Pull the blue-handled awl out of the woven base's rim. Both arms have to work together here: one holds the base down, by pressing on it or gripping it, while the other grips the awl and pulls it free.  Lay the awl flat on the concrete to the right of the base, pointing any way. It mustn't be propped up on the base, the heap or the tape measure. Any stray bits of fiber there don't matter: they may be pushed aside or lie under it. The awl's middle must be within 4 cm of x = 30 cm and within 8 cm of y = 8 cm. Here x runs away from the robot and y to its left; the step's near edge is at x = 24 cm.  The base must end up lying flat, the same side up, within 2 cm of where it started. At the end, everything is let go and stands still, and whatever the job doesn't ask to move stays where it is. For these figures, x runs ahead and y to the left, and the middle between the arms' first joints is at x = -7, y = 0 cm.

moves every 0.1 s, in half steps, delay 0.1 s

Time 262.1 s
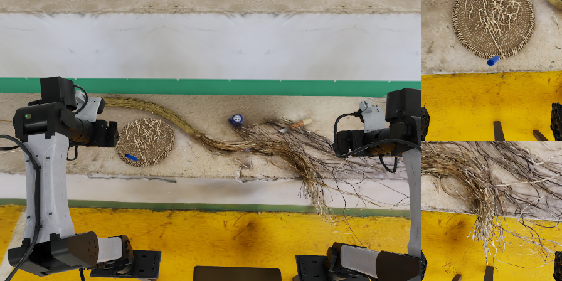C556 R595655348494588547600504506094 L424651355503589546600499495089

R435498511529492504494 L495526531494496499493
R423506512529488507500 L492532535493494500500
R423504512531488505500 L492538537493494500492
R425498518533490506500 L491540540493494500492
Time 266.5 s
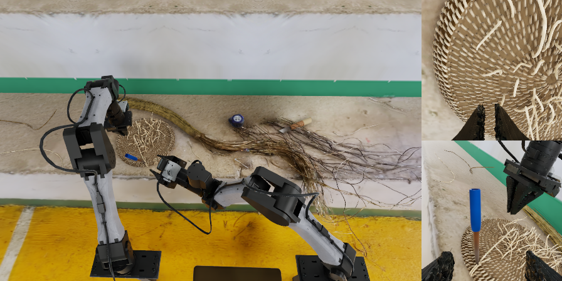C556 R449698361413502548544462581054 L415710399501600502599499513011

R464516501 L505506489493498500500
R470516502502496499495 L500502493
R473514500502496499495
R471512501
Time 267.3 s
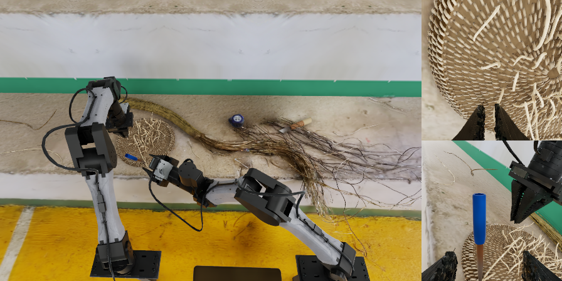C556 R442701363412501548544462581050 L416711397501600498599500514011

R482508498
R485506496
R487506495
R487504495
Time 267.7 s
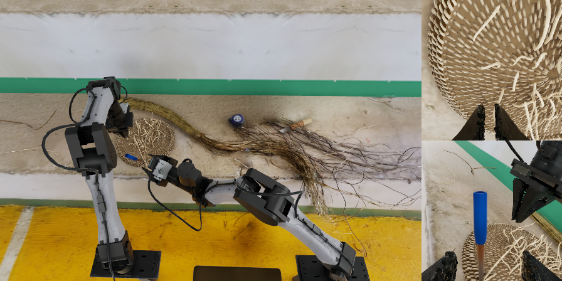C556 R441701364412501548544462581050 L416711397501600498599500514011

R489504495
R493504493
R497502495
hold
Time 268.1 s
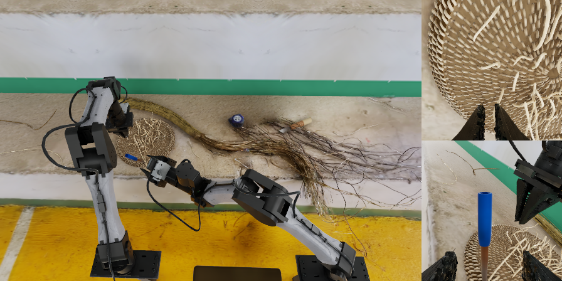C556 R440702363412501547543461582050 L416711397501600498599500514011

hold
hold
hold
R492498503 L508506497500502500500
R486498505 L514512492
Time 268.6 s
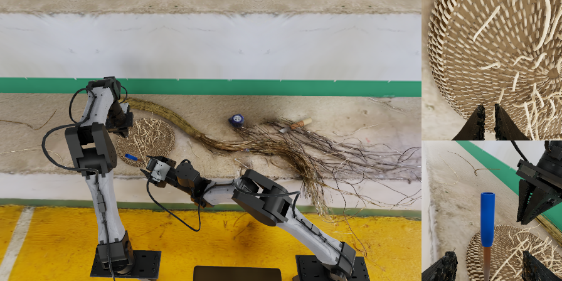C556 R439702363411501546542461582050 L416711397501600498599500514011

R468498510497502500495 L518530487500506500500
R454504515496502498495 L525544483503508500500
R448508519494502495495 L523536491506508501500
R450516523493504493500 L517518507513506501500
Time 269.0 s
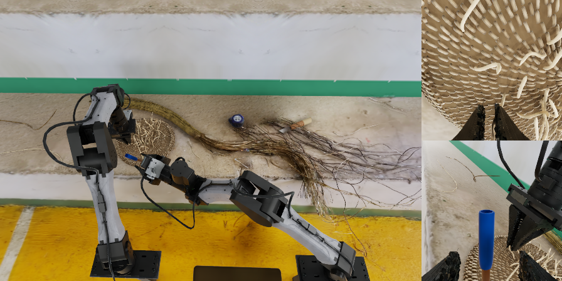C556 R433700365411498546543461582045 L417719393502600492599500513011

R461524525491504491500 L510492522518504502500
R470526523491504491500 L510496515513504501500
R483528517493504490500 L511500509510504500500
R490526514494504492500 L512506506507504500500
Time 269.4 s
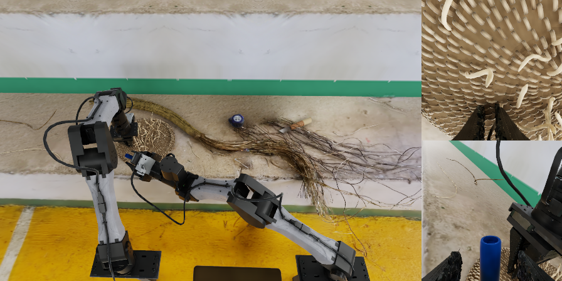C556 R426700367411499545542462582043 L418721393501600493599500513011

R497520510494504495460 L511514502504504499500
R501514509495506496460 L512522496502504499500
R503510508496506498482 L513530494499504498500
R503510508496504498487 L514538488496504498500
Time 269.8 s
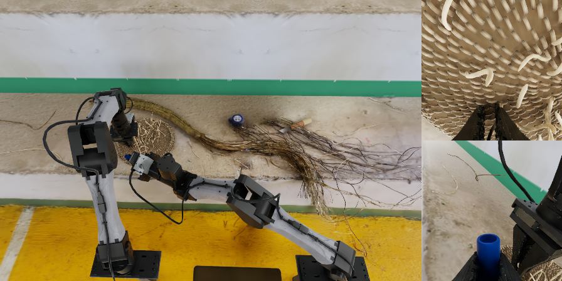C556 R425701368411501545541462583014 L418721393501600494599500513011

R502510506496504498487 L512542486494504499500
R503510505496504498487 L513546484493504497500
R502506503 L514544485493504497500
R501504502 L514544485493504497500
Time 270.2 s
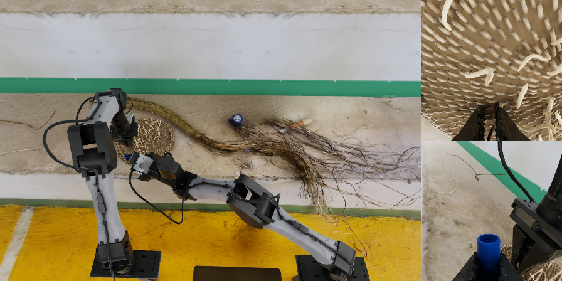C556 R425701368411501545541462583014 L418721393501600494599500513011

R498496501 L514544485493504497500
R496488498 L514544485493504497500
R492478496 L514544485493504497500
R491468491 L514544485492504499500
R491468491 L514544485493504497500
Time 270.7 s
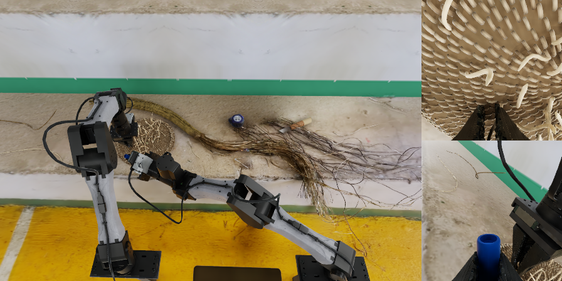C556 R424701369411503546541462583014 L418721393501600494599500513011

R489462488 L514544485493504497500
R488456486 L514544485493504497500
R489452484 L514544485493504497500
R490452485 L514544485493504497500
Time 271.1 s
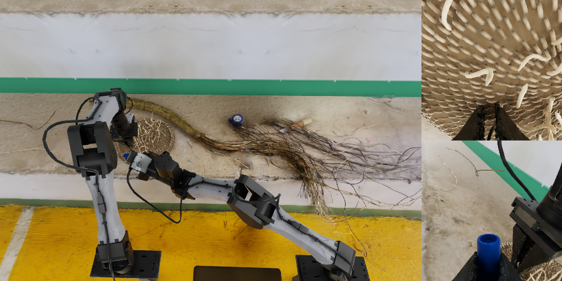C556 R424701369412505547541462583014 L418721393501600494599500513011

R489448484 L514544485493504497500
R486442480502500506490 L514544485492504499500
R488442479502500506490 L514544485492504499500
R488442479503498508490 L514544485493504497500
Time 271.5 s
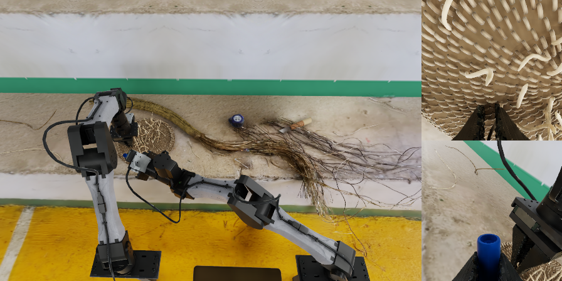C556 R423700369412506547541462583014 L418721393501600494599500513011

R492444486502500506490 L514544485493504497500
R499440498503502508490 L514544485492504499500
R502436506504502509490 L514544485493504497500
R503432508505504511490 L514544485493504497500
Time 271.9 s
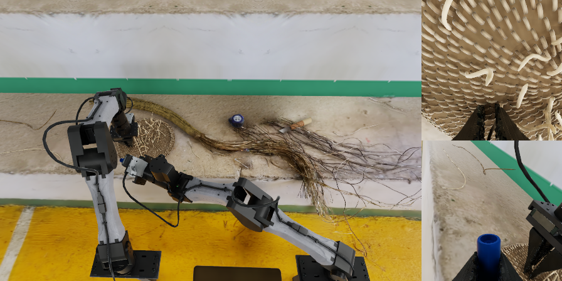C556 R421702365411509545539462584014 L418721393501600494599500513011

R504430509504504512490 L514544485492504499500
R504432509504504512490 L514544485492504499500
R504432509504504512490 L514544485493504497500
R503432508505502511490 L514544485493504497500
R503434505505502511490 L514544485493504497500
R502438503505502511490 L514544485492504499500
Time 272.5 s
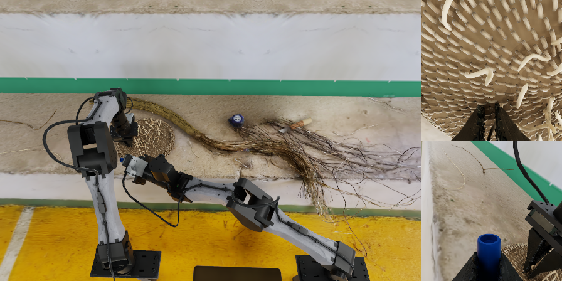C556 R421701365411508545539462584014 L418721393501600494599500513011

R502446503504502509490 L514544485493504497500
R502468503502500506490 L514544485493504497500
R501494502 L514544485492504499500
R501508502 L514544485493504497500
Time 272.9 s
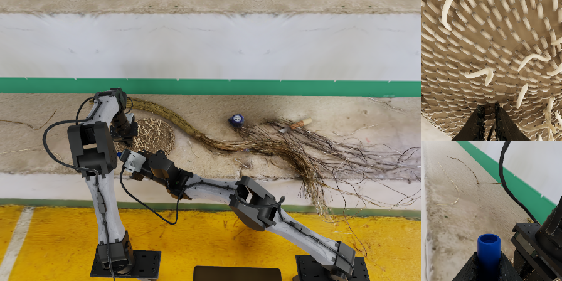C556 R421692365411503546542462583014 L418721393501600494599500513011

R501512502 L514544485493504497500
R501512502 L514544485493504497500
R501512502 L514544485492504499500
R501514502 L514544485493504497500
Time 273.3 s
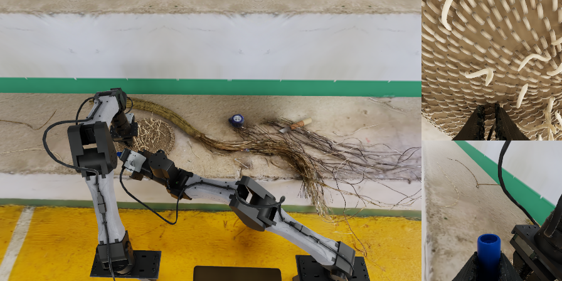C556 R421692365411503546542463583014 L418721393501600494599500513011

R500514500 L514544485493504497500
R500516500 L514544485492504499500
R500516500 L514544485493504497500
R500516500 L514544485493504497500
R500516500 L514544485493504497500
R500516500 L514544485493504497500
R500514500 L514544485492504499500
R499514498 L514544485492504499500
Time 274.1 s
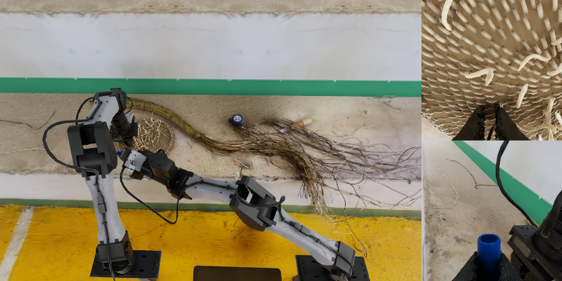C556 R421691366411502546542463583014 L418721393501600494599500513011

R506514501499500496490 L513528494497504500500
R514514502499500491490 L511514502503504500500
R533514506496502483490 L511490505507504500500
R552504508494502475490 L510468510510504500500
R573470510494500470490 L505452507510504500500
R583440510497498468490 L500436507510504500500
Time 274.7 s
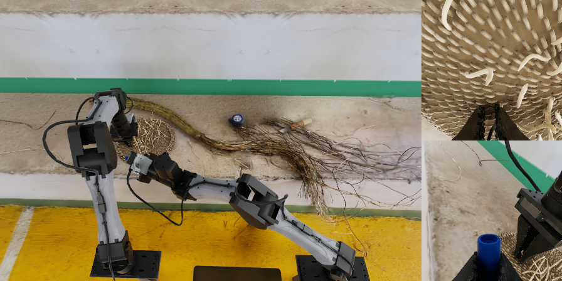C556 R427702367413515547540463584014 L418721393501600494599500513011

R568436506499496474490 L499430506510504500500
R569460501497494468490 L490422497508504501500
R575500492493494459490 L484422484506504501500
R570528485489492456490 L485424481504504499500
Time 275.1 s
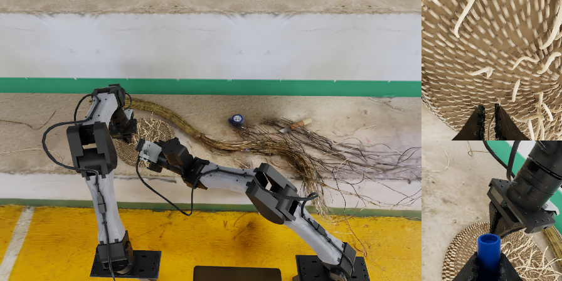C556 R439691371416524549537459583014 L417717395501600496599500512011

R578530487488492455490 L477424482507504500515
R585522489487494453490 L472426481507504500515
R578514487490494458490 L475432481507504500509
R580512485490492458490 L479436483507504500510
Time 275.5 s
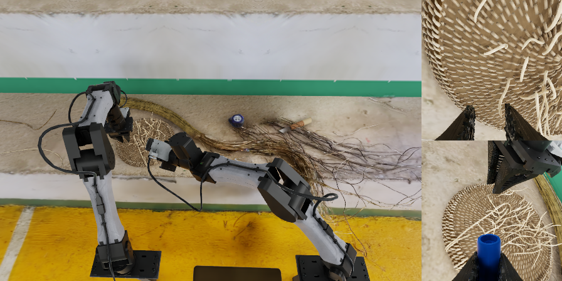C556 R450696372423543548530458586014 L415712393501600496599500512025

R588520482488492455490 L481440484507504500510
R578526479487492458490 L485444486507504500505
R587534481486492456490 L486446488507504500500
R593538479485492454490 L489448491508504501500
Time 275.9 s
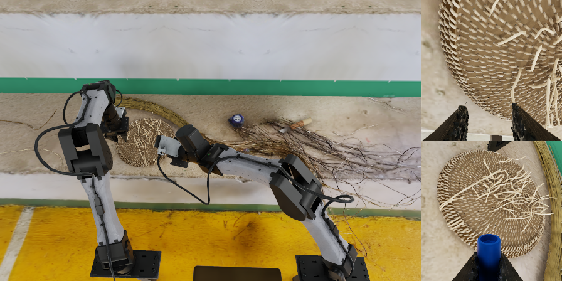C556 R461698374431556546523457587014 L412710391501600495599500512034

R583534476487492458490 L491450491508504501500
R586536476486494456490 L493452493508504501500
R590542476486494451490 L493452493508504501500
R582536477487494458490 L493452493508504501500
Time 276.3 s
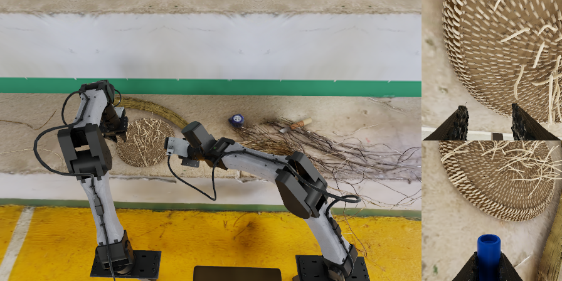C556 R471704374442570542515459590014 L412710391501600495599500512034

R584540480488496455490 L493452493510502500500
R586542486490496454490 L494458495508502501500
R571536487490496458490 L498474497
R562538488491496460490 L502496496
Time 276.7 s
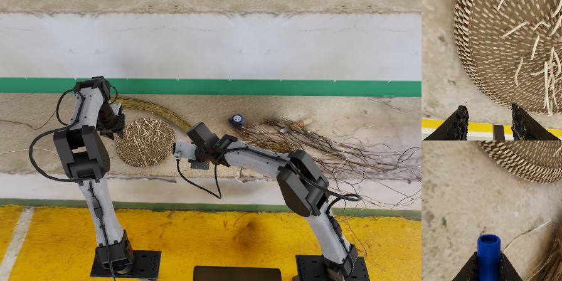C556 R481711373455581536507462592014 L411703391500600500599500511034

R555548488491498460490 L503510498
R550562487490498461490 L502512499
R549576486487498460490 L503512500
R546578482486498463490 L501512502
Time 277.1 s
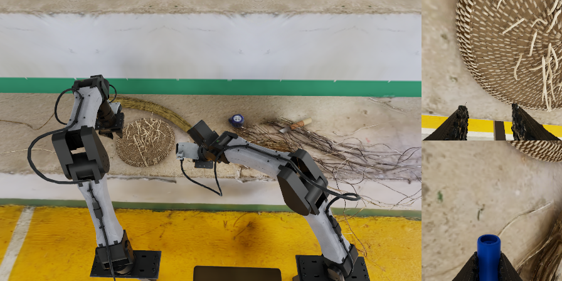C556 R485713374464586536503462593014 L411702390500600500599500510034

R542568483488498469490 L503512500
R536552485490496475490 L501512502
R530546487493496480490 L500510500
R529544485492496481490 L501510502
